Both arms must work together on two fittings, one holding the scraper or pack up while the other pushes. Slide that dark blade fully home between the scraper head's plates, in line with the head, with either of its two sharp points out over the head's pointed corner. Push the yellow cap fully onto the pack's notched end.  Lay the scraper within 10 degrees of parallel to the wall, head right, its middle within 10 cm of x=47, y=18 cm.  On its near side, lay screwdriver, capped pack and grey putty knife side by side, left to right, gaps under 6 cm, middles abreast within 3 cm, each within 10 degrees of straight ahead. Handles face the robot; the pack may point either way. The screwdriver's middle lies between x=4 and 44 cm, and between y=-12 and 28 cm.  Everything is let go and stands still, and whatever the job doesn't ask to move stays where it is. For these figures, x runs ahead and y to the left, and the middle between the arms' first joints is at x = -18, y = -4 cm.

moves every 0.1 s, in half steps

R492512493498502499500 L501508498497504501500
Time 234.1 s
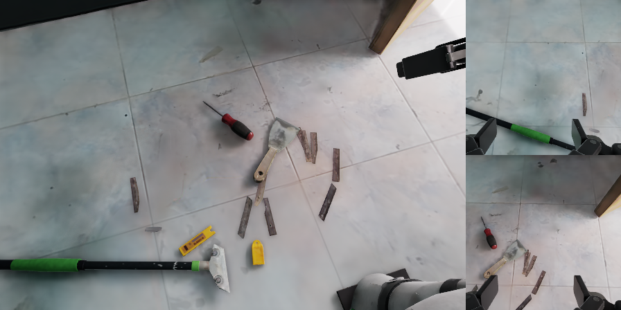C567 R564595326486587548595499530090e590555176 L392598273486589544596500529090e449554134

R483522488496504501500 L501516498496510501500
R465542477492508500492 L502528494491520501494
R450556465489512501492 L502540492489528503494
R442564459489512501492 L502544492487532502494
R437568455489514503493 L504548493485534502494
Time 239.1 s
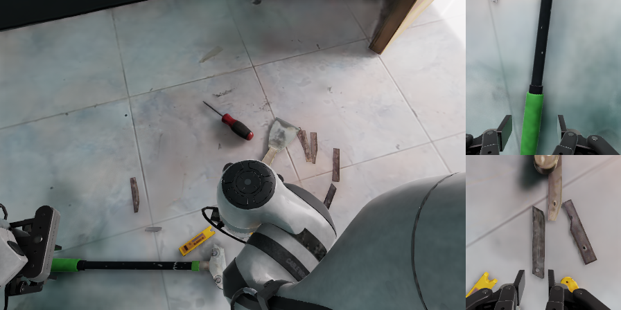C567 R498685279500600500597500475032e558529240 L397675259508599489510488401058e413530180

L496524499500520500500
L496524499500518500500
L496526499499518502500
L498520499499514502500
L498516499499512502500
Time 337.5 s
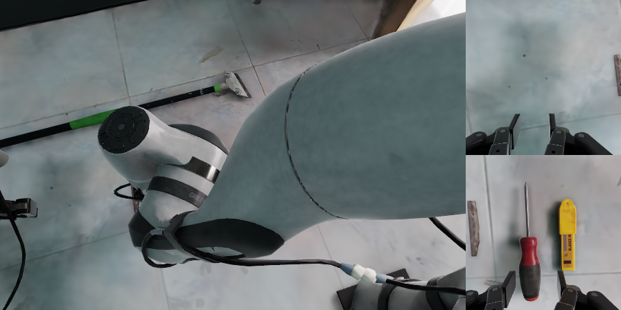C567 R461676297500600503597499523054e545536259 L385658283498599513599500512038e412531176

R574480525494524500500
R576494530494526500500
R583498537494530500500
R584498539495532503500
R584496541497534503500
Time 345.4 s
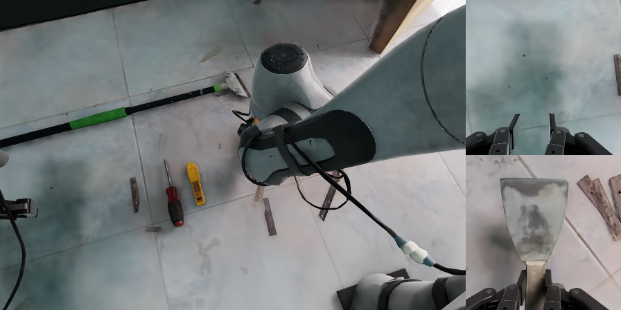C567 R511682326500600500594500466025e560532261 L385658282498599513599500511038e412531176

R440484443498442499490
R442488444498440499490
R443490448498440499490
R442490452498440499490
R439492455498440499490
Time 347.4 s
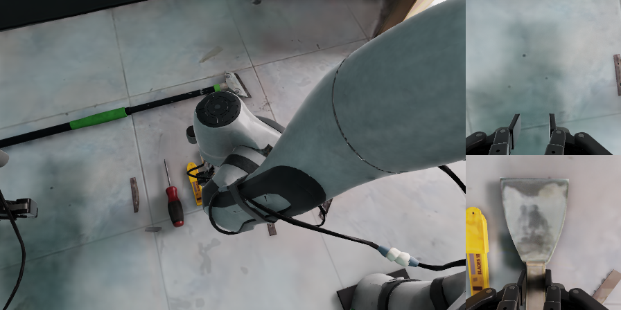C567 R488690309500600499596500529025e550536265 L385658282498599513599500511038e412531176

R498496506
R500496506
R501496504
R501496503
R504498501
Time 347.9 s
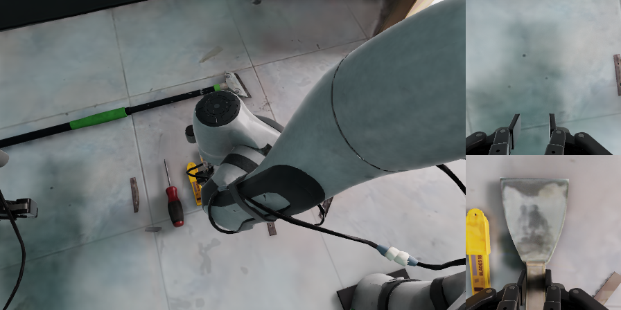C567 R488690309500600499595500530025e550537265 L385658282498599513599500511038e412531176

R504498501
R504498501
hold
hold
hold
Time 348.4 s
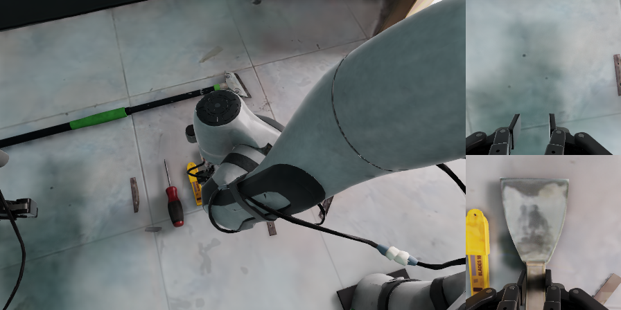C567 R488690310500600500595500531025e550537265 L385658282498599513599500511038e412531176

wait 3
R499498496
hold
R499500496
R499502496
R501502496
R501504498500500500514
R501504498500500500513
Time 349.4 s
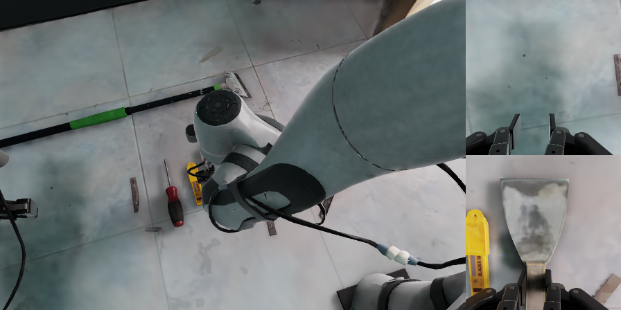C567 R488690310500600500595500531027e550537265 L385658282498599513599500511038e412531176

R501504498500500500519
R501504496500500500515
R503502497500500500506
R503500497
R503474497
R501448498
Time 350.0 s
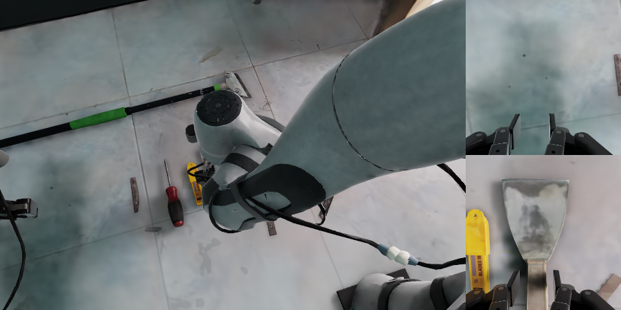C567 R488690310500600500595500531044e551536264 L385658282498599513599500511038e412531176

R512420502
R525398501
R558396510
R586402514
R602420515
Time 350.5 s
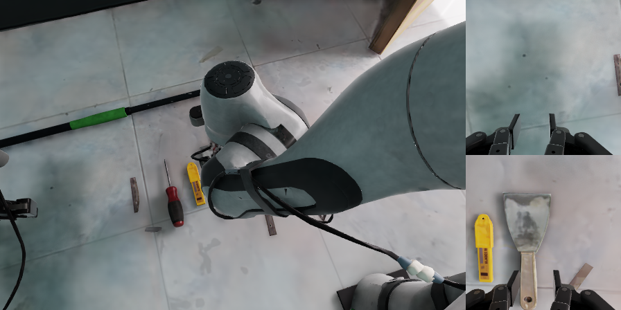C567 R494675314500600500595500532044e559531255 L385658282498599513599500511038e412531176

R607438515
R603448513
R572464504
R566464504
R560466504
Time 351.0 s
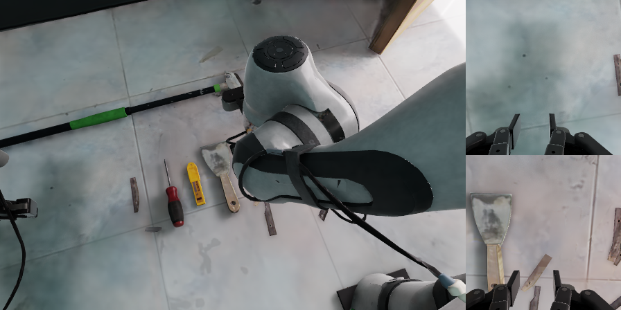C567 R510668317501600501595499532044e568528245 L385658282498599513599500511038e412531176

R559464506
R556466507
R547468504
R530474497
R523478495
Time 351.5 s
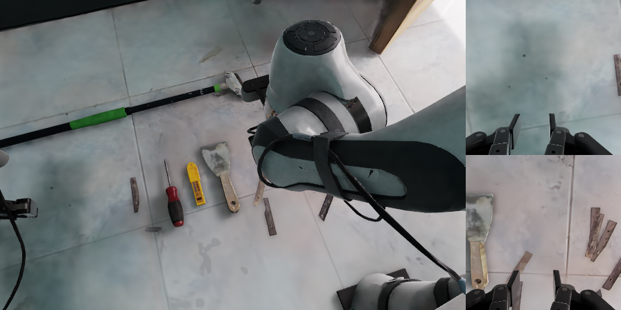C567 R519664320501600501595499532044e571527240 L385658282498599513599500511038e412531176

R519480493
R520480496
R521480498
R521480498
R520480498
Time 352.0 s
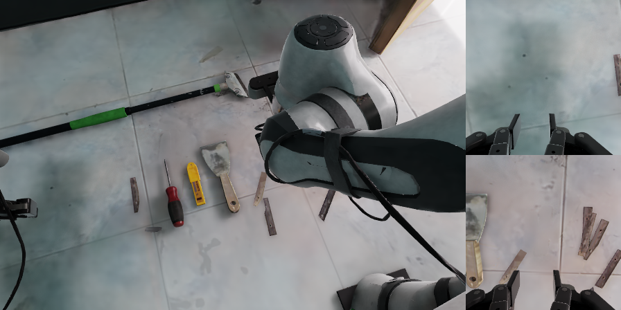C567 R522663321501600501595498532044e572527239 L385658282498599513599500511038e412531176

R518480495
R513482493
R507484492
R504486493
R502488492
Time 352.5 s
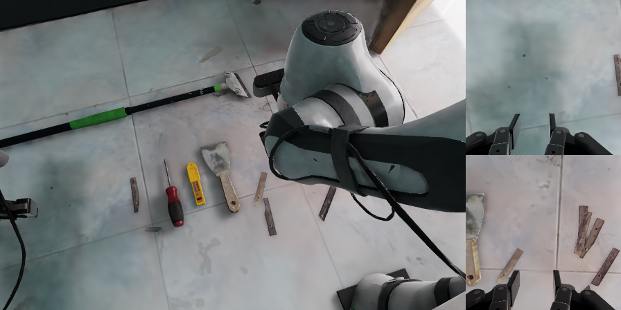C567 R524662321501600501595499532044e573527237 L385658282498599513599500511038e412531176

R502488494
R499492496
R499496497
R497500497
R497502497
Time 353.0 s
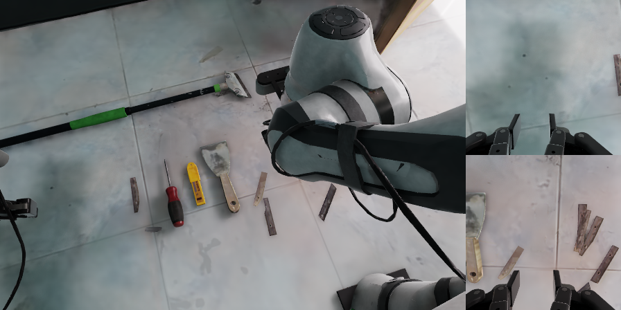C567 R524660320500600500595500531044e574527236 L385658282498599513599500511038e412531176

R496502499
R496502499
R496502499
hold
hold
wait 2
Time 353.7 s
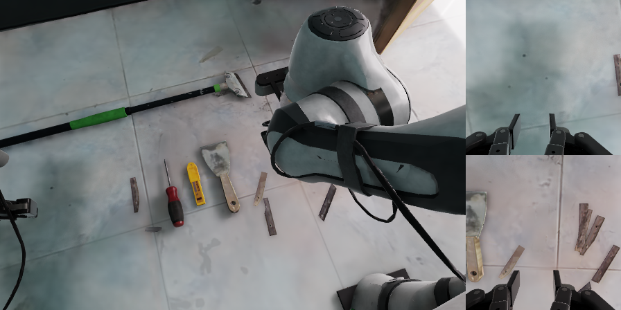C567 R524660320500600500595500531044e574527236 L385658282498599513599500511038e412531176

hold
hold
hold
hold
hold
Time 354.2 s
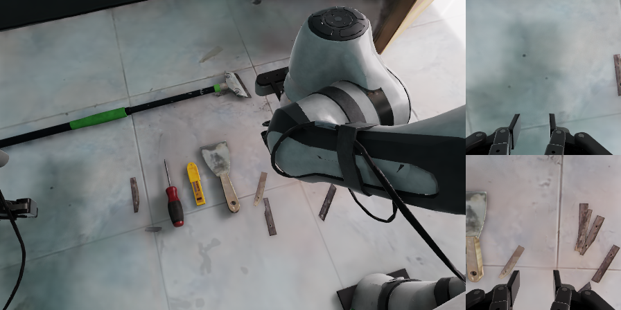C567 R524660320500600500595500531044e574527236 L385658282498599513599500511038e412531176

hold
hold
hold
hold
hold
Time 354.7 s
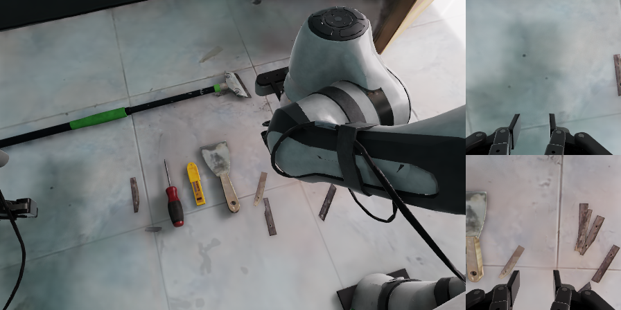C567 R524660320500600500595500531044e574527236 L385658282498599513599500511038e412531176

done
